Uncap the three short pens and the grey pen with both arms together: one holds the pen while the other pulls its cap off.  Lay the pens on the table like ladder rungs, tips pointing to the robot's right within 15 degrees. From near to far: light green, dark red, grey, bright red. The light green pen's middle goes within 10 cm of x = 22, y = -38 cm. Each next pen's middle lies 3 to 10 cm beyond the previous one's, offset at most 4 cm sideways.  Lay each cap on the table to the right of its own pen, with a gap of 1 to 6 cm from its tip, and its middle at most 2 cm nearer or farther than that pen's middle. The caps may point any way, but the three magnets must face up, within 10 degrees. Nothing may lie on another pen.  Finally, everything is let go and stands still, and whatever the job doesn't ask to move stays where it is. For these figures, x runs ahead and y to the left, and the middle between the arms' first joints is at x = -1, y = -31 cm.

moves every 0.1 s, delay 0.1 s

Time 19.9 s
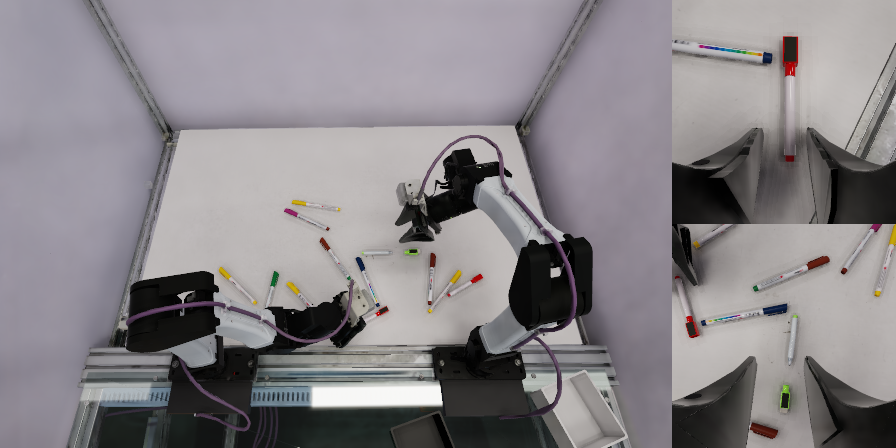C560 R531698359416553492486493599039 L510737318575555537545500410037

L507502501
L505501500
L504503500
L504503500
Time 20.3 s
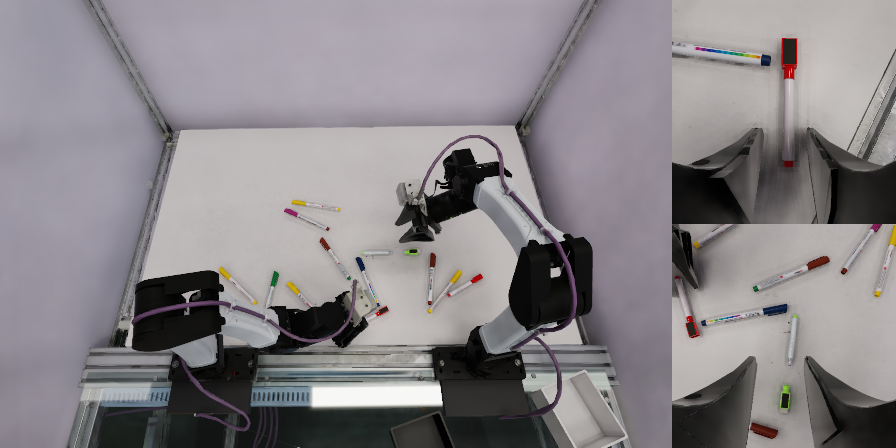C560 R531698359416553492486493599039 L511736318575555537545500410037

L504503500
L503503500
L501502499
L499502499
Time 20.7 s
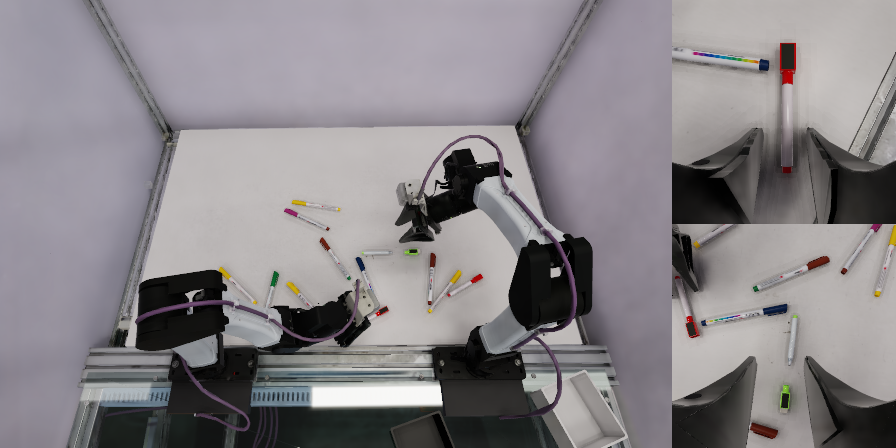C560 R531698359416553492486493599039 L512737318574556537545501410037

L499502499
hold
hold
hold
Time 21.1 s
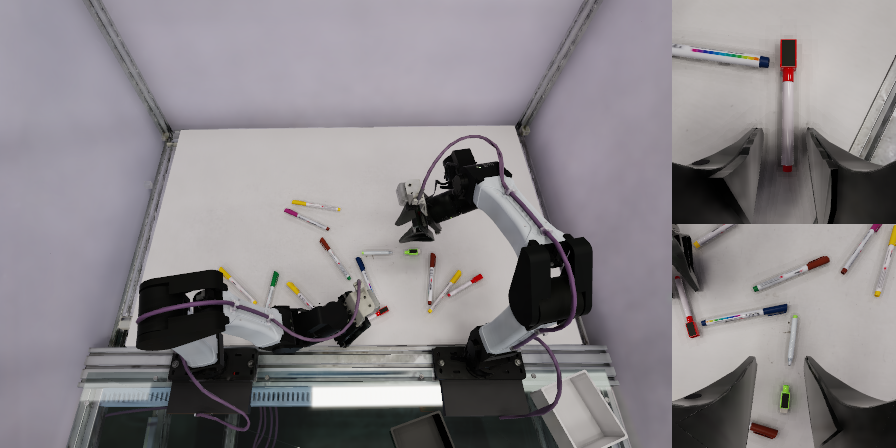C560 R531698359416553492486493599040 L512737318574557537545501411037

hold
L500500500500500499463
L500500500500500499463
L500500500500500499475
L500500500500500500493
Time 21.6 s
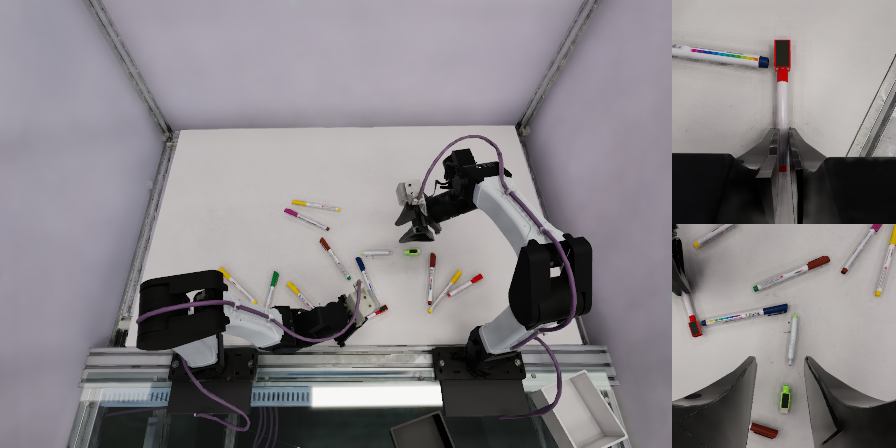C560 R531698359416553492486493599039 L512737318574556537545501411008

L500500500500500500493
L500500500500500500493
R497502503501501500500 L501485500501500495493
R494504506502502500500 L502471500502500490493
R491506506 L499464498502502489493
R490509505 L495461495502504489493
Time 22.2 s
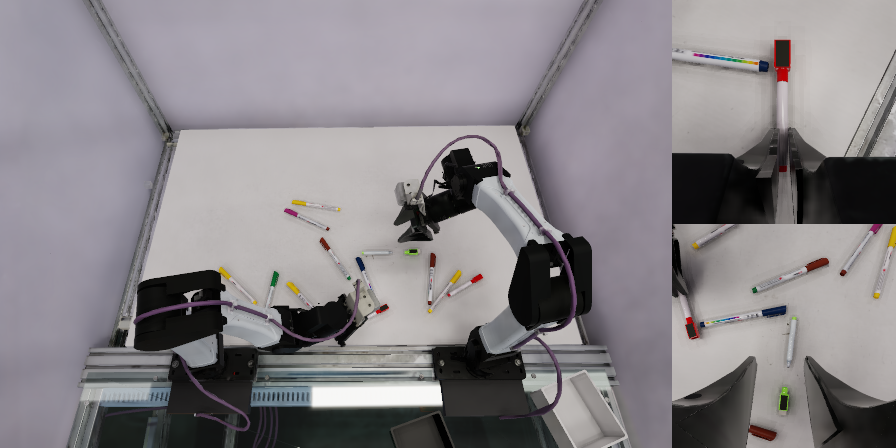C560 R529698360415553493486492599039 L513733318577552538545499411008

R491514502 L488477493500518503493
R491518499 L481496491499532518493
R491519498 L483494521499534519493
R492519498 L490479552499530513493
